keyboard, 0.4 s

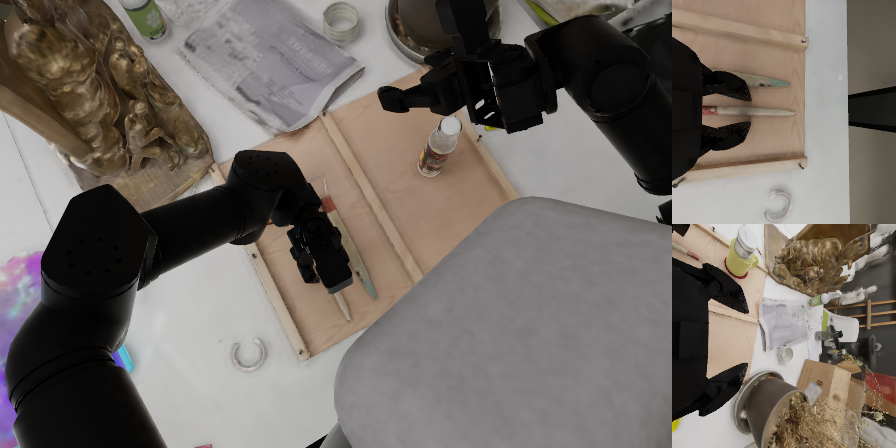R 110 645 432, -43 70 57, 80 0 60, 92. L -17 880 128, 15 94 -30, -89 0 -45, 40. Camera 898, 0 97 26, 100 0 0

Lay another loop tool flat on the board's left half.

L> r16
